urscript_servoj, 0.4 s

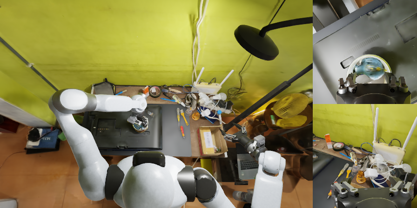R joints -131 49 110 123 51 -36 -56, 301 -435 277, 75 33 -58, 41 -91 2, 90. L joints -64 -70 111 -111 13 -38 36, 362 92 121, -5 5 -100, 47 88 2, 67. Camera 8 -16 1235, 41 -1 -91, 1 -100 1
servoj([-2.2797, 0.8619, 1.9180, 2.1458, 0.8830, -0.6200, -0.9762]) # right
rq_move(0) # right
servoj([-1.1094, -1.2142, 1.9392, -1.9329, 0.2332, -0.6678, 0.6224]) # left
rq_move(65) # left

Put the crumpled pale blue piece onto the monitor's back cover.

servoj([-1.2803, -1.1515, 2.0396, -1.9649, -0.1448, -0.5225, 0.7480]) # left
rq_move(83) # left
